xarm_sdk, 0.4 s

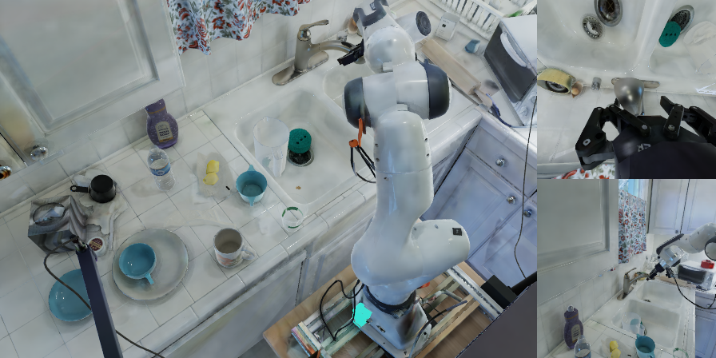R 653 -464 376, 65 6 -76, -12 99 -2, 88. Camera -115 473 1461, 42 -33 -85, -61 -79 0
arm.set_servo_cartesian([652.9, -463.7, 375.7, -178.6, 40.4, -172.2])
arm.set_gripper_position(850)

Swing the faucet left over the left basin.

arm.set_servo_cartesian([643.4, -387.0, 374.7, -179.8, 40.2, -182.2])
